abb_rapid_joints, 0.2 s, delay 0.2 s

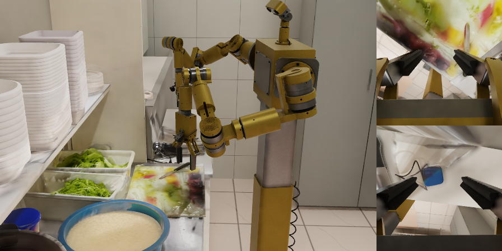R joints -54 34 89 -113 74 136 44, 364 -462 89, -1 1 -100, 0 -100 -1, 91. L joints 15 75 -30 -92 -75 116 -120, 398 237 81, 0 -1 -100, 57 -82 0, 71. Camera 556 1836 842, -10 -93 -34, -99 10 0
T_ROB_R: MoveAbsJ [-54.0,34.3,88.6,-113.1,74.1,135.7,43.9], vmax, fine, tool0;
T_ROB_R: g_MoveTo 91.0;
T_ROB_L: MoveAbsJ [15.2,75.1,-29.9,-92.2,-74.9,116.3,-119.9], vmax, fine, tool0;
T_ROB_L: g_MoveTo 71.4;

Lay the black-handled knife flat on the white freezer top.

T_ROB_L: MoveAbsJ [14.7,78.9,-27.8,-88.2,-73.3,114.8,-121.8], vmax, fine, tool0;
T_ROB_L: g_MoveTo 70.8;
